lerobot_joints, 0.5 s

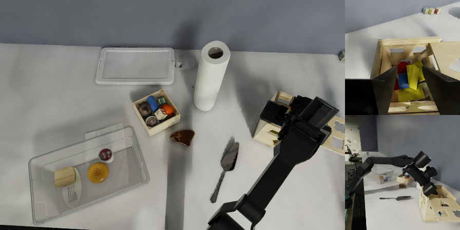R joints -40 130 133 -45 -9 -8, 486 -369 139, 67 -35 -65, -46 -89 0, 45. Camera 148 -3 779, 45 2 -89, 4 -100 0
{"j1.pos": -39.8, "j2.pos": 130.1, "j3.pos": 133.3, "j4.pos": -44.6, "j5.pos": -9.2, "j6.pos": -8.1, "grip.pos": 52}

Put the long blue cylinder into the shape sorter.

{"j1.pos": -33.3, "j2.pos": 117.8, "j3.pos": 123.3, "j4.pos": -47.4, "j5.pos": -13.2, "j6.pos": -10.5, "grip.pos": 52}
